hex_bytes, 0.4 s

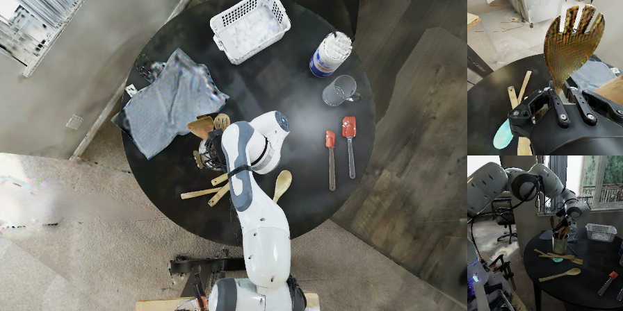R -95 1180 71, -70 67 -26, -39 -5 92, 23. Camera 1390, 0 100 7, 100 0 0

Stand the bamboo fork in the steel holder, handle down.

7F67FB81D7F87D27F2FFE
